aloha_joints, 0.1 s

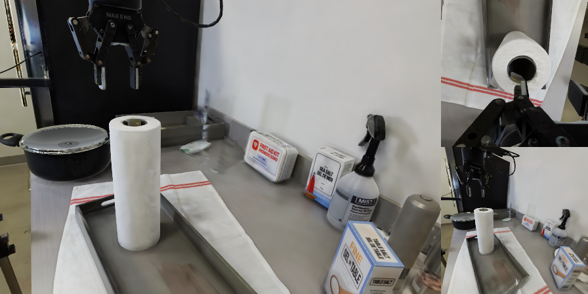R joints 10 -18 -16 -134 -7 116 -97, 446 -62 361, -1 0 -100, -100 -10 1, 49. Camera 337 -531 448, 54 75 -39, 83 -55 9
[0.172, -0.309, -0.276, -2.332, -0.127, 2.018, -1.695, 0.56]

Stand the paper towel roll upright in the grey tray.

done
